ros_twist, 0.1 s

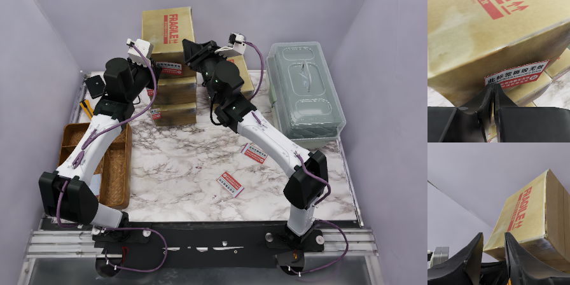R 452 63 449, 91 32 25, 40 -58 -71, 26. L 467 183 330, 93 -35 -13, -35 -93 1, 0. Camera -133 -19 982, 46 1 -89, 4 -100 1

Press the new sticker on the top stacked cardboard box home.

right_twist: {linear: {x: 0.054, y: 0.019, z: 0.006}, angular: {x: -0.64, y: -0.26, z: 0.17}}
right_gripper: {position: 0.026}
left_twist: {linear: {x: 0.000, y: 0.000, z: 0.000}, angular: {x: 0.00, y: 0.00, z: 0.00}}
left_gripper: {position: 0.000}
